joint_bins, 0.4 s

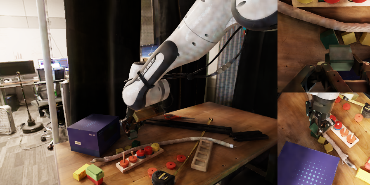R joints 8 25 -9 -112 5 153 5, 692 -5 73, 27 -3 -96, 16 99 1, 37. Camera 129 459 442, 71 -66 -23, -69 -72 -6

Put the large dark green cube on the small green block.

133 129 122 111 126 173 130 0
